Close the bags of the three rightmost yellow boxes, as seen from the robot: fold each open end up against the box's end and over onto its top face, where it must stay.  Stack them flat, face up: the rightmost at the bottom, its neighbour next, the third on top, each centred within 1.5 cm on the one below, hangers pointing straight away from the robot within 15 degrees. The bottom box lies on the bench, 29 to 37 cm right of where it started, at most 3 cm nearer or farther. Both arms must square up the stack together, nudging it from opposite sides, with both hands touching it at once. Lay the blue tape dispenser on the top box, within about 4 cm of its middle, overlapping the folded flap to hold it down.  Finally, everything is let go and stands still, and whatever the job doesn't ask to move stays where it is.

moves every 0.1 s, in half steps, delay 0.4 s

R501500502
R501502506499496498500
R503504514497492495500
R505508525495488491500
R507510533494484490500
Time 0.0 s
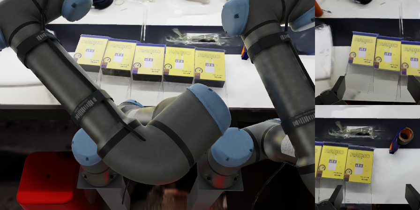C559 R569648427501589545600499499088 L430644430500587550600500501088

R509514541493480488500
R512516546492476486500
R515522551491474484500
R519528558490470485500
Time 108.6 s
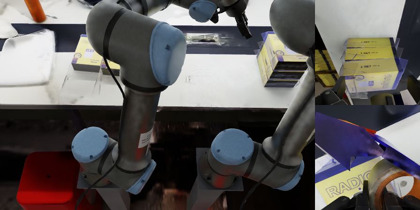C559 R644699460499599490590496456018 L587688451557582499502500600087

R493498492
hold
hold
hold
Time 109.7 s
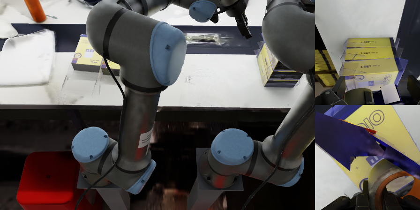C559 R629698445499599486580492440018 L587688451557582499502500600087

R500510500
R500508500
R500506500500500500514
hold
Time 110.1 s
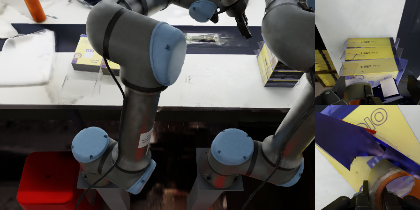C559 R629703444499599486580492440018 L587688451557582499502500600087

R499502498500500500518
R499502498499500498511
R499500498499500498514
R500498500500500500510
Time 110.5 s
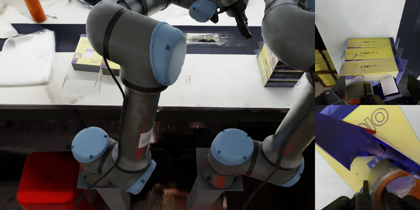C559 R629704445499599486580492440021 L587688451557582499502500600087

R500484500500500500510
R500474500
R500466500
R499466503
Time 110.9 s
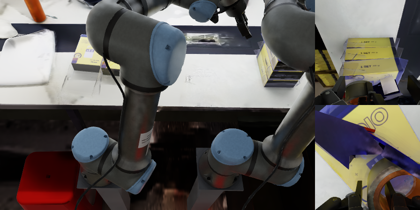C559 R629704444500599486580491440040 L587688451557582499502500600087

R499466503
R501466502
R500466500500500500515
R500466500500500500515
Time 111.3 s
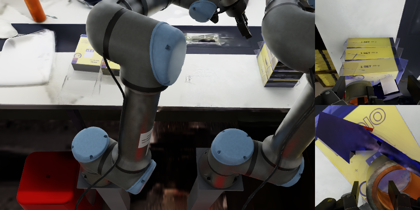C559 R629700444500599486580491440045 L587688451557582499502500600087

R500466500502500499530
R500466500502500499518
R500466500500500500528
R500466500500500500516
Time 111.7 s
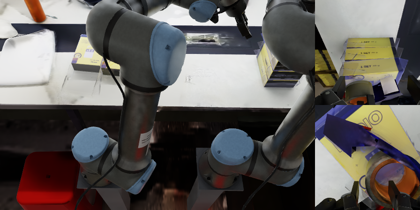C559 R629694444500599485580492440051 L587688451557582499502500600087

R500478500500500500512
R500490500
hold
hold
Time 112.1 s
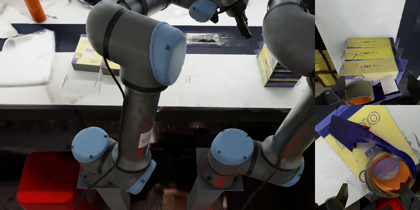C559 R628688444500599486580492440081 L587688451557582499502500600087

hold
hold
hold
hold
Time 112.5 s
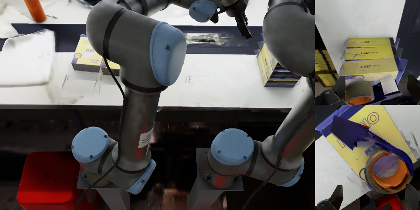C559 R628686444500599486580492440088 L587688451557582499502500600087

hold
hold
hold
hold
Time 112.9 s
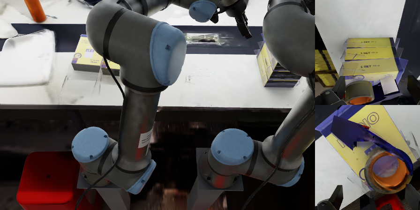C559 R628686444500599486580492440088 L587688451557582499502500600087

hold
hold
hold
hold
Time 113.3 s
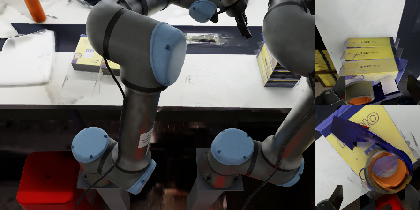C559 R629686444500599486580492440088 L587688451557582499502500600087

done
